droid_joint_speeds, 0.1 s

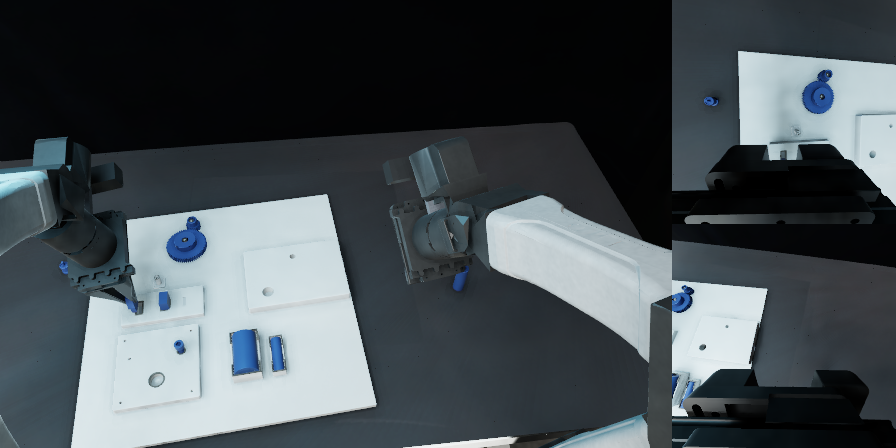R joints 14 78 48 -25 2 5, 304 -177 88, 57 10 -82, 15 -99 -2, 23. L joints 0 104 70 -39 8 -5, 350 223 51, 29 -13 -95, 4 -99 15, 7. Camera -115 0 707, 64 -10 -76, -15 -99 0

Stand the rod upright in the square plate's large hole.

[-0.59, -0.03, -0.09, 0.14, -0.11, -0.13, 0.68, -0.01, 0.00, -0.02, 0.03, -0.04, -0.01, 1.00]
